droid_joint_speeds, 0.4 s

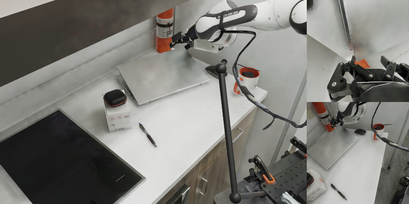R joints -29 63 37 -77 -5 164 -6, 867 2 79, 56 35 -75, 2 90 44, 83. Camera -166 723 812, 66 -38 -65, -50 -87 0

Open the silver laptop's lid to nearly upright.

[-0.11, -0.09, 0.10, -0.15, 0.00, 0.00, -0.09, 0.00]
